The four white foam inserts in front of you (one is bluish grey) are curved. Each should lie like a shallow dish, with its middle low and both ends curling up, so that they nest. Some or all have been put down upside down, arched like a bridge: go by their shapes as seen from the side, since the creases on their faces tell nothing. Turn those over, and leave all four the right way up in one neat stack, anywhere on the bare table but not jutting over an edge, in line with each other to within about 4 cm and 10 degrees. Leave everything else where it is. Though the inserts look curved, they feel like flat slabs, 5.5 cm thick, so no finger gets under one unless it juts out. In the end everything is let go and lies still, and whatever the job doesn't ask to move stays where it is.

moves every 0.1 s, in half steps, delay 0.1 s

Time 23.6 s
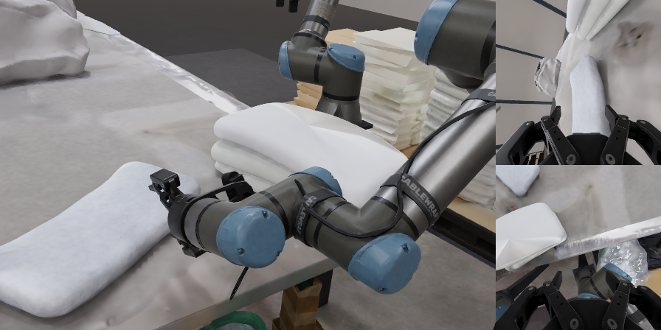C526 R527557588500600499468501595088 L467618437452538579540590482088

hold
hold
hold
hold
hold
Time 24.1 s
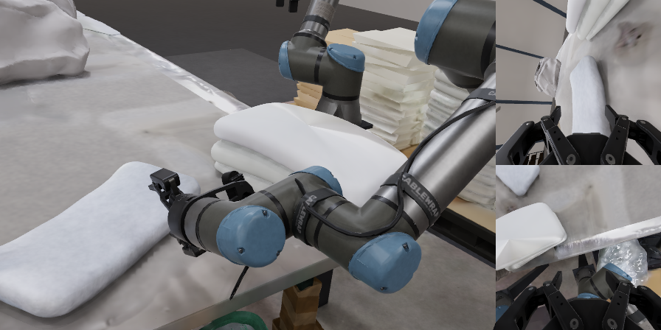C526 R527557588500600499468501595088 L467618437452538579540590481088

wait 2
R501506488500498500500
R502520455500492500500
R508542406502486501500
R523566363502478501500
R547586336500474500500
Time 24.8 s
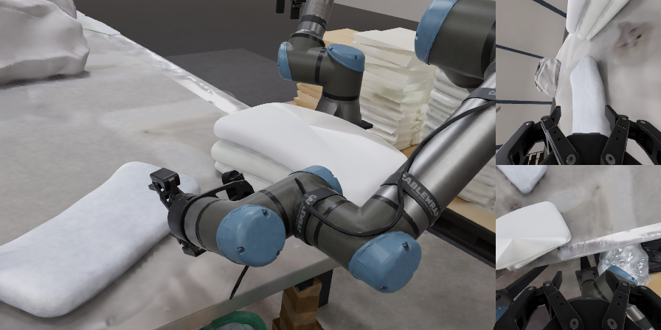C526 R528561578500600500463500593088 L467618437452538579540590481088

R578600326500470500500
R606608330500468500500
R628612352502468501500
R635608381500470500500
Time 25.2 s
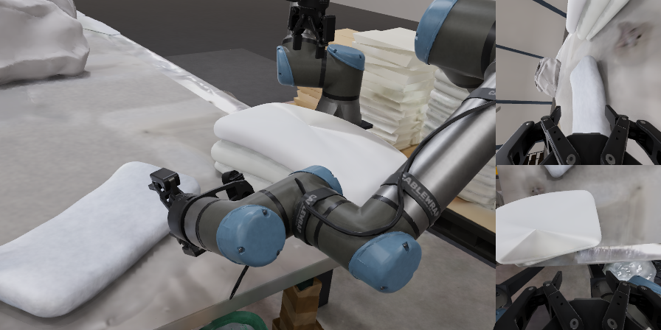C526 R543579547500600500446500584088 L467618437452538579540590481088

R630596412500476500500
R607574442500480500500
R571548471500488500500
R531520490500494500500
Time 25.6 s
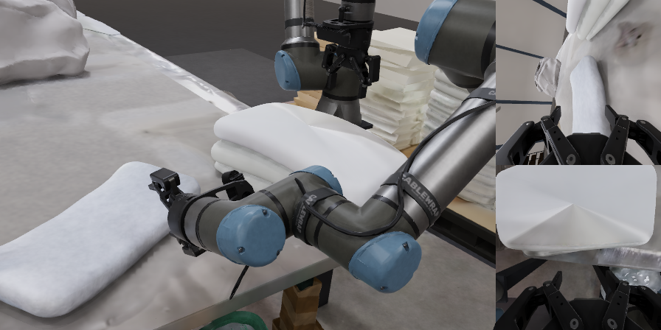C526 R564595532500600500434500575088 L467618437452538579540590481088

R508506498
hold
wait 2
R499512497
R496522495
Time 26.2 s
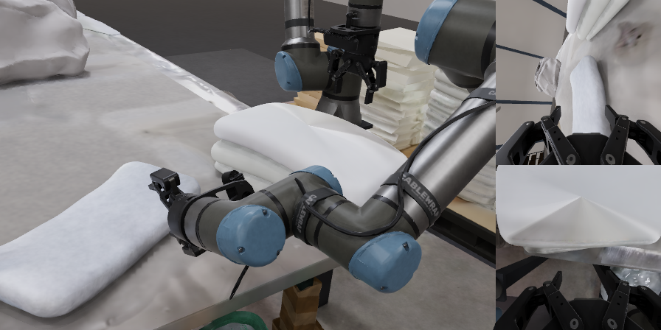C526 R567597531500600500433500574088 L467618437452538579540590481088

R493532495
R493526495
R495528497
R495528497
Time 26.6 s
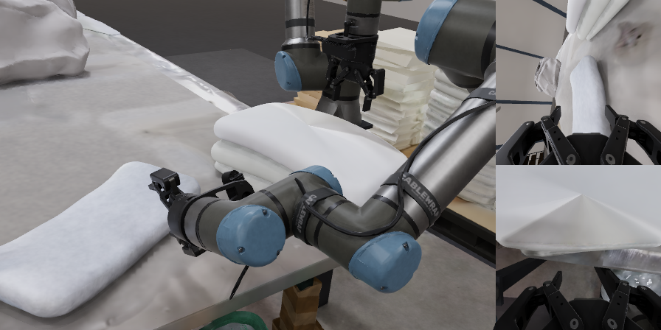C526 R566602530500600500433500574088 L467618437452538579540590481088

R495534497
R495526497
R492526494
R487524491
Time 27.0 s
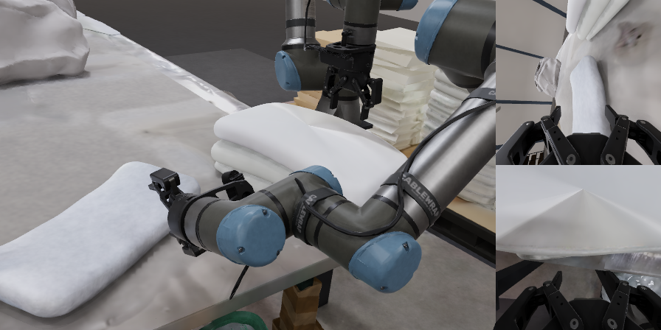C526 R565607529500600500433500574088 L467618437452538579540590481088

R486528488
R490520490
R486512488
R480506484
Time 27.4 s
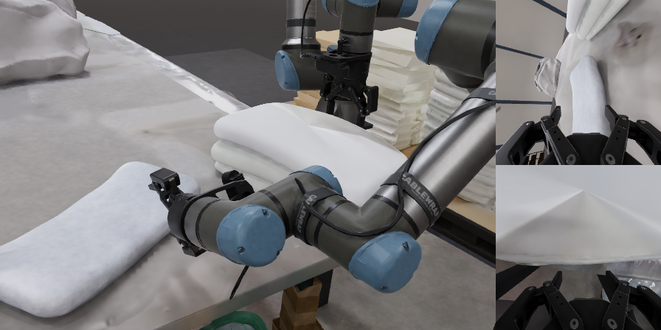C526 R563611527500600500433500574088 L467618437452538579540590481088

R476502479
R481500482
R481500482
R479500481
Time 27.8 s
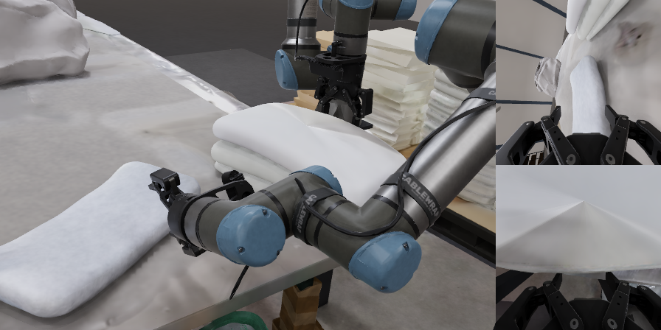C526 R560611525500600500433500574088 L467618437452538579540590481088

R475500476
R479498481
R479500481
R479500481
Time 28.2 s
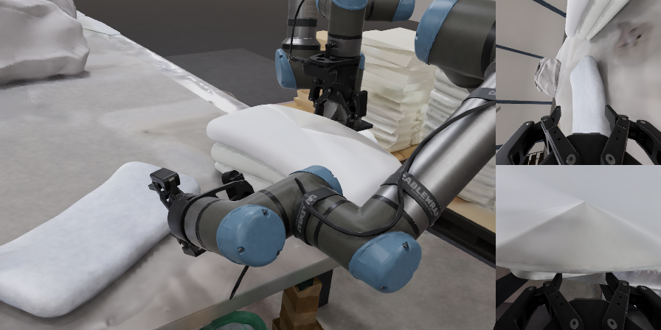C526 R555611521500600500433500574088 L467618437452538579540590481088

R477500477
R481498482
R493488493
R505478503
